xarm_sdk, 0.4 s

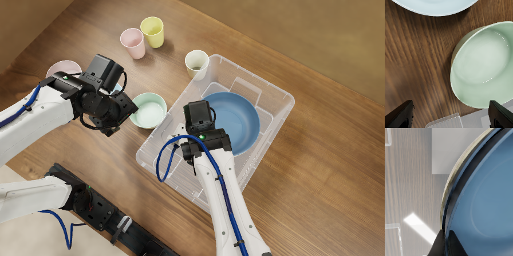R 303 18 85, 22 3 -97, 97 7 23, 4. L 249 268 101, 20 -5 -98, 95 -24 20, 64. Camera 155 -39 755, 25 19 -95, 55 -83 -2
right.set_servo_cartesian([302.8, 18.3, 84.8, 167.0, -0.6, 94.1])
right.set_gripper_position(33)
left.set_servo_cartesian([249.2, 267.9, 101.2, 168.4, -0.2, 75.8])
left.set_gripper_position(579)

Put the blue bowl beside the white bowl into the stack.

right.set_servo_cartesian([302.6, 18.4, 86.5, 165.5, 0.0, 94.6])
right.set_gripper_position(0)
left.set_servo_cartesian([249.2, 268.0, 100.7, 168.4, -0.1, 76.0])
left.set_gripper_position(572)
